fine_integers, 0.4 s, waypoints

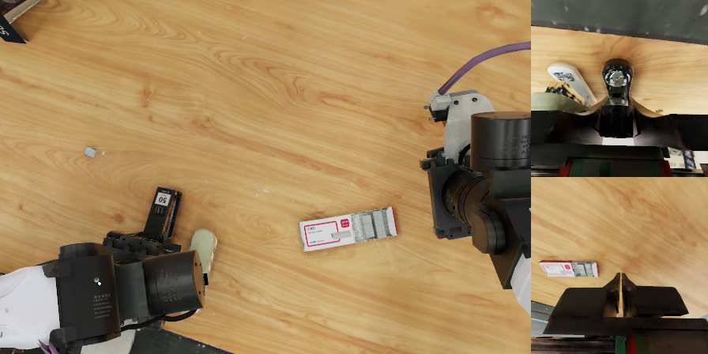R 304 -183 43, 30 17 -94, 48 -88 0, 2. L 143 146 13, 13 2 -99, -11 99 0, 35. Camera 155 -3 759, 16 6 -99, 32 -95 0
30439,-18265,4293,-29124,-7483,-5118,152,14332,14623,1290,-1643,30051,179,3528

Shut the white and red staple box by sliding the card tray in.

30427,-18255,4284,-29119,-7487,-5126,108,14145,14753,3798,-1639,30069,239,4619
